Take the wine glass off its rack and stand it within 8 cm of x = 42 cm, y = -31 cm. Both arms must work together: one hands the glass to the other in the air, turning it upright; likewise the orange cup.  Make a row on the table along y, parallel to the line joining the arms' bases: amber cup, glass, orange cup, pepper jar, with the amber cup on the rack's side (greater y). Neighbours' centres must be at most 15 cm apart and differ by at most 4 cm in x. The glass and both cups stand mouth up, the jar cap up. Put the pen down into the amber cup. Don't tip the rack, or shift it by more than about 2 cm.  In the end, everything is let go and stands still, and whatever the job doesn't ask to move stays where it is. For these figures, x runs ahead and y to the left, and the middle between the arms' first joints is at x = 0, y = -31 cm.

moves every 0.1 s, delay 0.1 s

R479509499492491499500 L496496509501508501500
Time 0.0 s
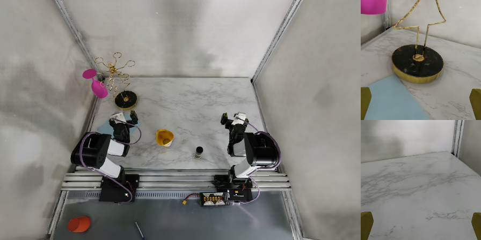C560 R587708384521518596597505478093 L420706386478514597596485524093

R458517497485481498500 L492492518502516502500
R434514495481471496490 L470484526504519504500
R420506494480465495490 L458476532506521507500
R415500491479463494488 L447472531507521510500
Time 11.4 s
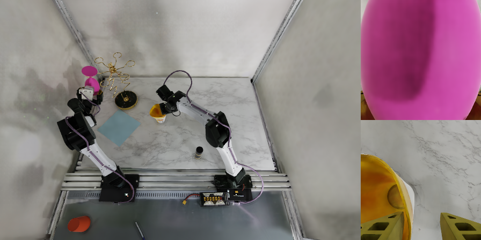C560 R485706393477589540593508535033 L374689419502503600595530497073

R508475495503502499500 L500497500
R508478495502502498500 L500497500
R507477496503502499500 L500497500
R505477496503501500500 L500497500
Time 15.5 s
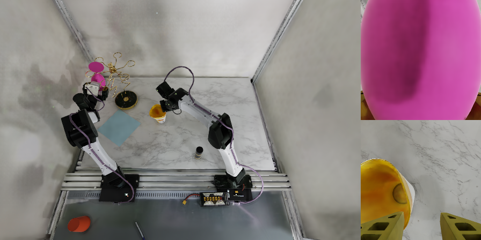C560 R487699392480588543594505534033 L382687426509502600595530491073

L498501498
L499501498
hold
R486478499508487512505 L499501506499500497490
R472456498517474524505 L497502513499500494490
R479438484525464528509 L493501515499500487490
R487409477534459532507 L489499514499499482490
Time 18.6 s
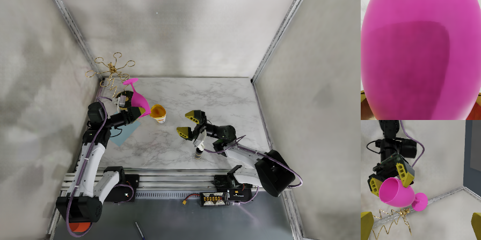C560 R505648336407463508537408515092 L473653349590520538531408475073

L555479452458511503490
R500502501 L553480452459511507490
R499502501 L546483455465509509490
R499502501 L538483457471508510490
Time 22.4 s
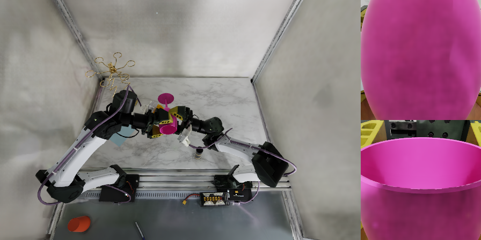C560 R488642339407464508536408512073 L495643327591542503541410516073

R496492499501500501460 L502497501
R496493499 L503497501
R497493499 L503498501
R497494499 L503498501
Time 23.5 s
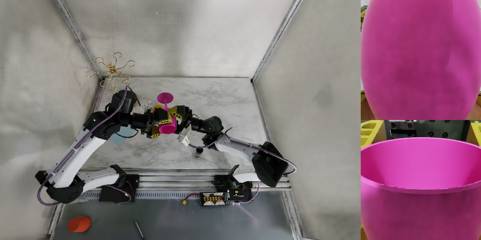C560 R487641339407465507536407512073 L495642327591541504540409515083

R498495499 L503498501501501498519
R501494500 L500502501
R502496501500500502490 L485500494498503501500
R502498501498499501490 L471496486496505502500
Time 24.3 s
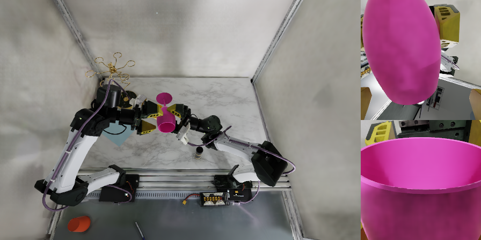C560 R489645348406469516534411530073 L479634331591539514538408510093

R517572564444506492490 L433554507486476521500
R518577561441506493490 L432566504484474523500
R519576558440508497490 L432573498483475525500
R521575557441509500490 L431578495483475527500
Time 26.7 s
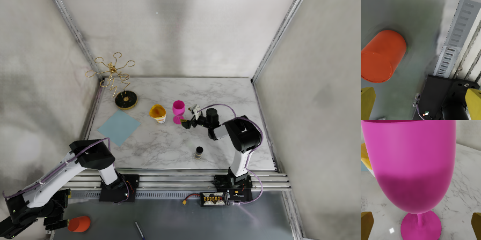C560 R514708384418522553555503584092 L385704251496600500474499597083

R525490452497484489494 L520505473501498494500
R519497449495482486494 L517503492503500493500
R516506445491481485493 L514502504504502493500
R517509444489481485500 L515502508505501492500
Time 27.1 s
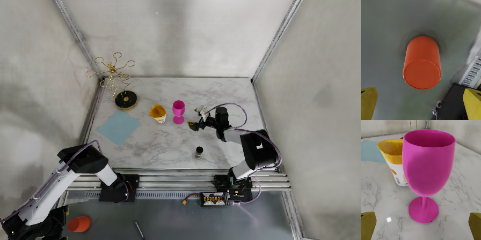C560 R522702372417535543544496590085 L386704242494600497472501596081

R518503444489482487494 L515502509505500492500
R519498443489482489500 L515503509505500492500
R520496439488483490494 L514502509505499493500
R520495436487483491500 L513502510505499493500
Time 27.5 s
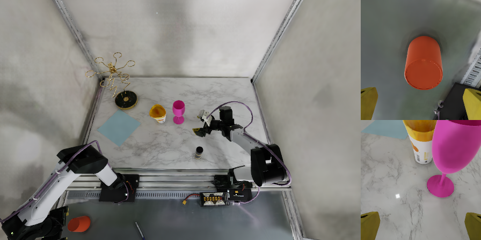C560 R527701362419548532534495594078 L387705242495600497473502596081

R522494432487483490494 L512501510505499494500
R524493429487482490500 L510500509504499496500
R526495425490479489494 L507500507503499497500
R527499422492477488500 L504500504
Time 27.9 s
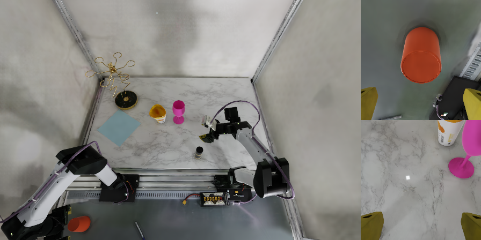C560 R535699346424563515517497598070 L390705244500600501473499596081

R522506426493475489495 L502500502
R517510433494475491500
R510507451495482496500
R505501467495489500500
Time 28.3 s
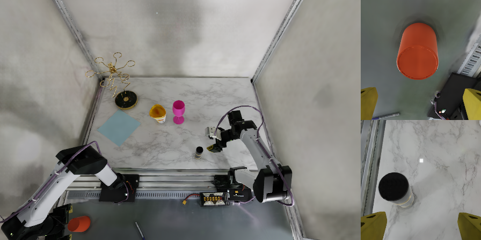C560 R540701332431572499497498600067 L390705245501600502473499596081

R501498478496495503500
R500496483495498504500
R499496485495500504500
R499495486495501504500
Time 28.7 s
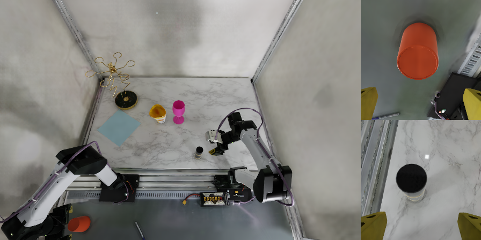C560 R541702330432573496492498600067 L390705245501600502473499596081

R498495488495501504500
R497497490496501504500
R496498493496500504500
R497500496497500503500
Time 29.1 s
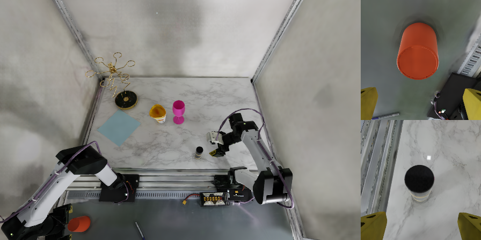C560 R541701328431572495492500600067 L390705245501600502473499596081

R498501497
R499502499
hold
hold
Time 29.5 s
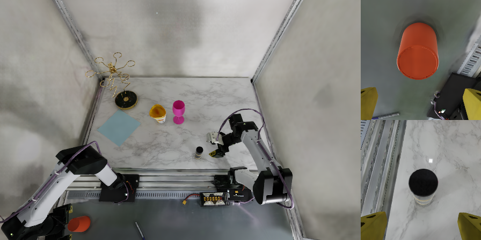C560 R540700327429570494492501600067 L390705245501600502472499596081

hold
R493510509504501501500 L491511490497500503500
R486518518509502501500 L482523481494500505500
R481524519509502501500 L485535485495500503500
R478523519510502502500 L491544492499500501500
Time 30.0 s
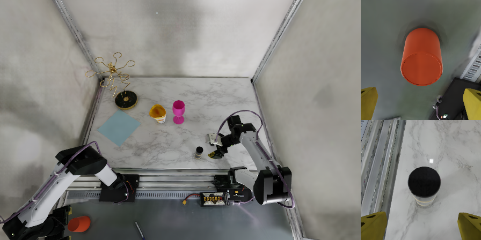C560 R538706326429570493492502600067 L388709242499600499472501596081

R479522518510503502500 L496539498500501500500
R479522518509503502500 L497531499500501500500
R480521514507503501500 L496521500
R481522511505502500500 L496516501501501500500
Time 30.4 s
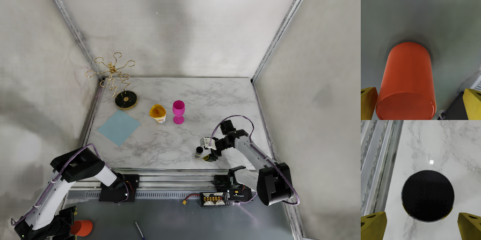C560 R533715325428569493492502600067 L389718243501600500471500596081

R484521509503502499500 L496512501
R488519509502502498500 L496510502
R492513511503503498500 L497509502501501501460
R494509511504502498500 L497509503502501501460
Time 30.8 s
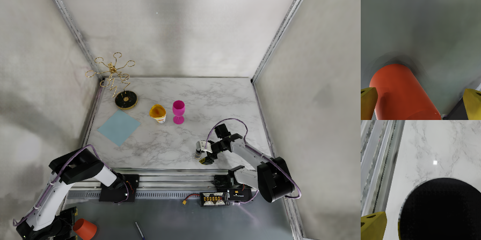C560 R529721323428569490491506599067 L389719242501600500471501596062

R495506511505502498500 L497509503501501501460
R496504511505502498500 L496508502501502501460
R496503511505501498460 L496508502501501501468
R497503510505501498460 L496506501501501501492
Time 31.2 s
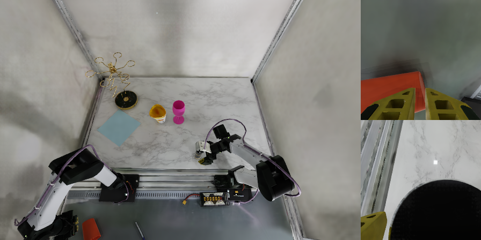C560 R529722323428569490492506600044 L389721243501600500471500596000

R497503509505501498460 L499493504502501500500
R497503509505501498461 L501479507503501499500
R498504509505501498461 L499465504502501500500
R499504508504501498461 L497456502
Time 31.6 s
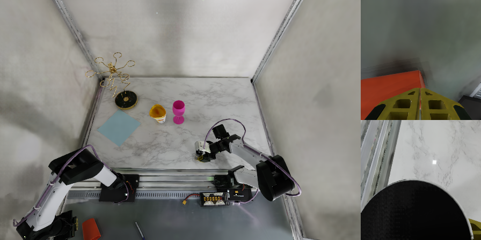C560 R528722324428569492493504600039 L388715241501600500471501596000

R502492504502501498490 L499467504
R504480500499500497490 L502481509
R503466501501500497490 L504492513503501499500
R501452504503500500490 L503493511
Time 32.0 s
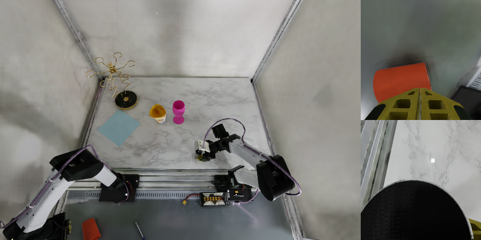C560 R529720325431572492494505600039 L388710241501600500471501596000

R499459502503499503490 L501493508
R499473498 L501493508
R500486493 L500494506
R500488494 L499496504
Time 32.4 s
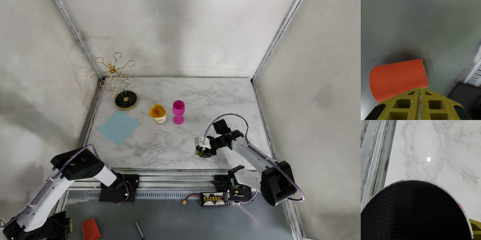C560 R528713327431572495494502600039 L388709242501600500472500596000

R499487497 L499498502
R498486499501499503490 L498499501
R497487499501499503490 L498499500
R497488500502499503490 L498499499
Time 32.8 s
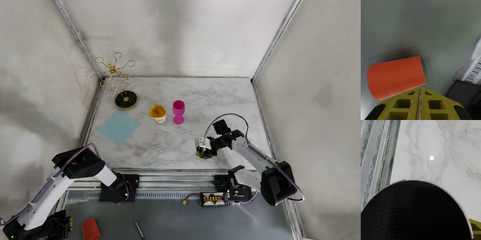C560 R529711326431572494494502600039 L388709243501600501472499596000

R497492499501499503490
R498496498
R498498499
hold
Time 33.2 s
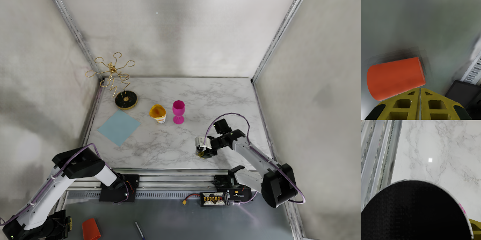C560 R528710326430571494493502600039 L388709243501600501472499596000

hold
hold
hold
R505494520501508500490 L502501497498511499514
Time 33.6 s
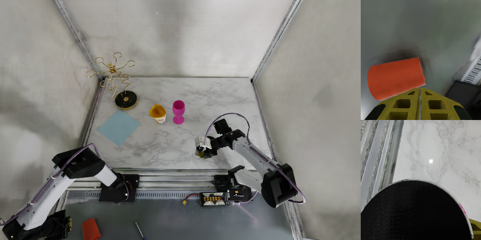C560 R528710326430571494493502600039 L388709243501600501473499596002

R511488538502516500490 L505502495496521498510
R520484562502525500490 L508503495495530497517
R527486576501530500490 L510505495494535496509
R534494582500531499490 L512509495494537494517
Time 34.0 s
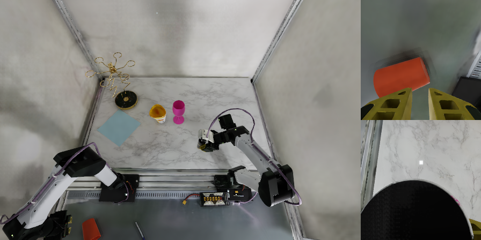C560 R535704343429569512517500599039 L389708243501600498497502600023

R538498585501530499490 L513511494494538493512
R541502585502529498490 L513511492494538492518
R543504585503528498490 L512510491494538492512
R546506587504526498490 L512510491494538492517
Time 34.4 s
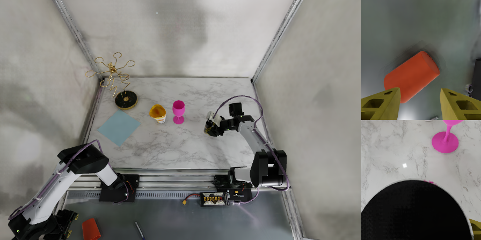C560 R545703364433569528541502591039 L392709243504600495527504596043

R548506590506525498490 L512510492495538491512
R543519578506521497490 L513510492495538490518
R537530565505518497490 L513509491495538490512
R524542538501512497490 L511509489494537491517
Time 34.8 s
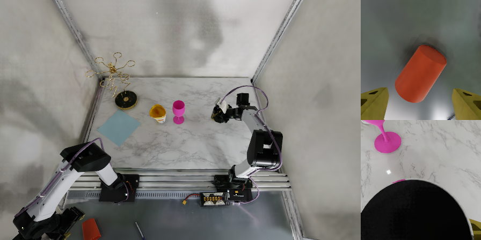C560 R558709387441568542559501581039 L394710242507599489562504579068

R516546522499509497490 L508509487493536492512
R511539511499506497490 L506515485493530493512
R508537504498505497490 L505521485493524494506
R508532502498505497490 L503530486493516495500
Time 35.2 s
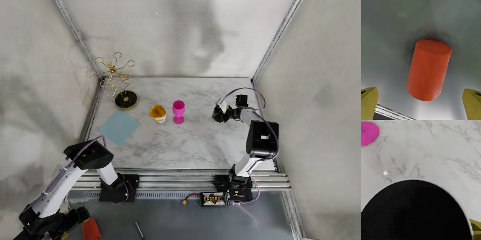C560 R559717389441569543561502579039 L395712240507598484580504560082

R508527502498505497490 L502536486494510497500
R508521502499505497525 L504540491496505497500
R508518503499504497525 L507543495498503496500
R508517503499504497523 L508540497500502495500
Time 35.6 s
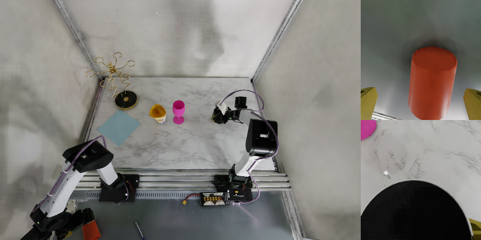C560 R559719389442569543561502579063 L395722240506598482584504554082

R508517500497504497500 L509536498501502495500
R515506489496503498500 L508526496500501495500
R523495478494502498500 L508521497500501496500
R531481475495503498500 L508516497499501496500
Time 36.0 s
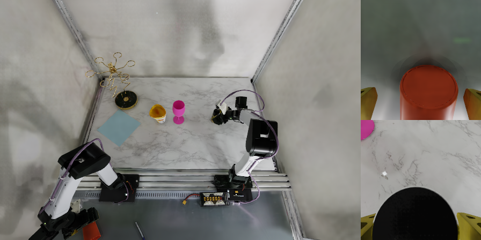C560 R562719388442569543562503578063 L396728241508598484584502554082

R533468476499503497500 L508514498499501496500
R521475484 L508513498500501495460
R510490487 L509513499500501495460
R501506489495499499500 L509513499500501495460
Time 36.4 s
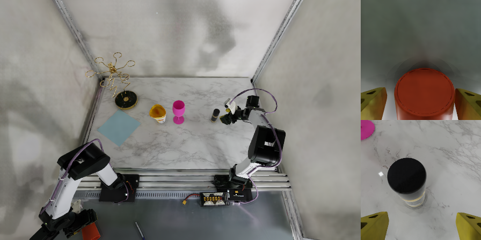C560 R570708385445568548564499576063 L396729240508598483584503554054

R501510491495500499500 L509513499500501495460
R502509494496500499500 L509514499501501495460
R502508496497501498500 L509514500501501495460
R502508497497501499500 L510501502502501495490
